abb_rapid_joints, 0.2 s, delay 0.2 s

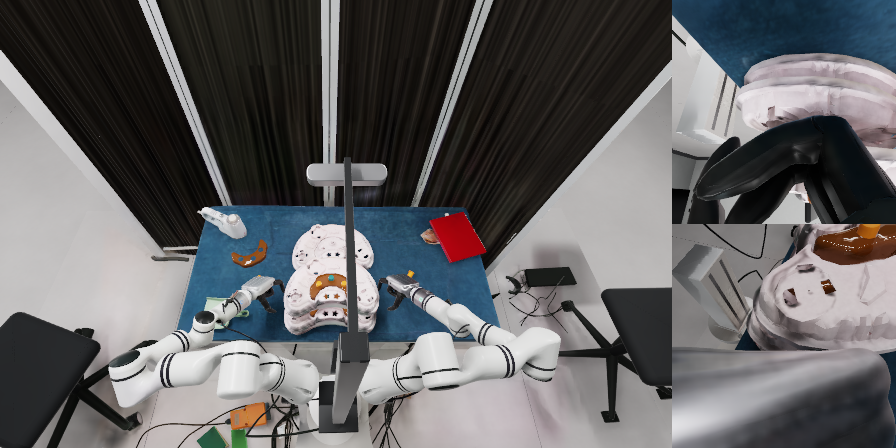R joints 7 -70 41 -116 -27 11 -64, 306 -170 114, -29 61 -73, 93 37 -6, 73, tips -19 82 132, -29 141 144, -35 81 101, -52 80 94, -58 82 63. L joints 3 -69 -48 -115 26 4 68, 292 208 112, -24 -65 -72, 96 -28 -6, 73, tips 12 79 137, 23 138 149, 29 81 93, 42 77 76, 60 72 74. Camera -174 23 1278, 56 -1 -83, 1 -100 2
T_ROB_R: MoveAbsJ [7.0,-70.0,40.9,-116.1,-27.3,10.8,-63.6], vmax, fine, tool0;
T_ROB_R: g_MoveTo 72.7;
T_ROB_R: Set_thumb [-19.1,82.4,132.3];
T_ROB_R: Set_index [-29.3,141.1,144.0];
T_ROB_R: Set_middle [-34.8,80.7,100.6];
T_ROB_R: Set_ring [-52.1,79.5,94.0];
T_ROB_R: Set_little [-58.3,82.0,62.6];
T_ROB_L: MoveAbsJ [3.1,-69.3,-47.8,-114.6,25.8,3.7,68.2], vmax, fine, tool0;
T_ROB_L: g_MoveTo 72.8;
T_ROB_L: Set_thumb [11.6,78.5,137.4];
T_ROB_L: Set_index [23.4,137.6,148.7];
T_ROB_L: Set_middle [29.4,80.9,92.5];
T_ROB_L: Set_ring [41.7,77.4,76.0];
T_ROB_L: Set_little [60.2,72.3,73.6];

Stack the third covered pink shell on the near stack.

T_ROB_R: MoveAbsJ [0.1,-71.8,41.2,-119.8,-31.4,6.9,-65.4], vmax, fine, tool0;
T_ROB_R: g_MoveTo 79.2;
T_ROB_R: Set_thumb [-18.9,83.2,131.6];
T_ROB_R: Set_index [-29.3,141.0,144.0];
T_ROB_R: Set_little [-58.3,82.0,62.7];
T_ROB_L: MoveAbsJ [10.3,-71.3,-48.5,-117.9,28.5,-0.2,70.8], vmax, fine, tool0;
T_ROB_L: g_MoveTo 80.3;
T_ROB_L: Set_thumb [11.5,79.3,136.9];
T_ROB_L: Set_index [23.5,136.8,148.7];
